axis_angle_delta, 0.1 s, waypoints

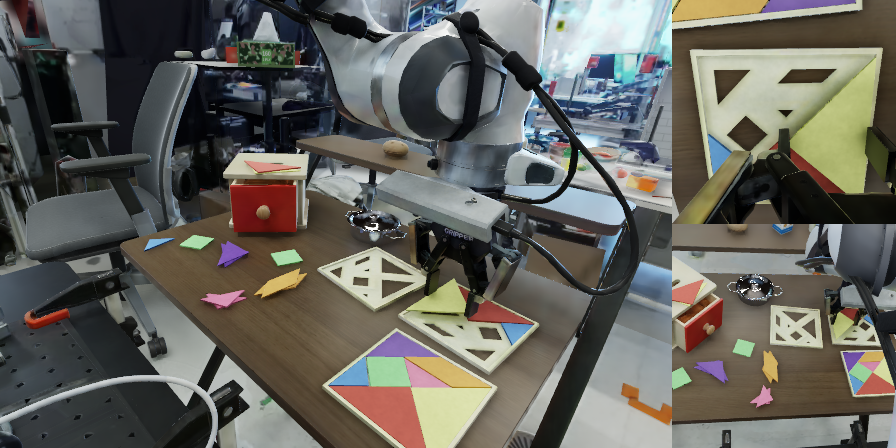R 666 -158 21, 0 -1 -100, 4 100 -1, 59. Camera 249 -348 318, 65 64 -41, 71 -70 4

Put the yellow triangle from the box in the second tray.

position: -0.3 0.2 0.3; rotation: 0.21 0.80 0.57 0.2; gripper: 1.9
